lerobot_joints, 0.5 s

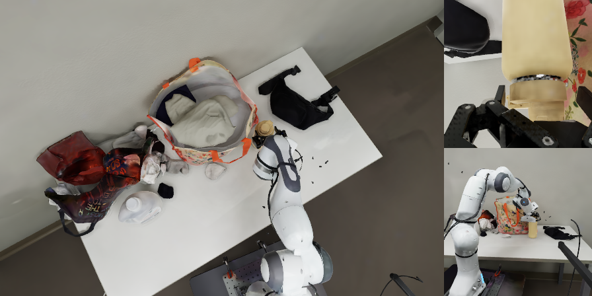R joints -44 22 26 -107 105 178 -120, 686 -302 225, 80 -13 -58, 17 99 2, 88. Camera 347 59 1599, 24 -10 -97, -39 -92 0
{"j1.pos": -43.6, "j2.pos": 22.5, "j3.pos": 26.2, "j4.pos": -106.8, "j5.pos": 105.4, "j6.pos": 178.1, "j7.pos": -119.6, "grip.pos": 100}

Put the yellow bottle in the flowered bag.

{"j1.pos": -43.4, "j2.pos": 24.6, "j3.pos": 26.6, "j4.pos": -103.7, "j5.pos": 106.9, "j6.pos": 179.6, "j7.pos": -122.5, "grip.pos": 100}
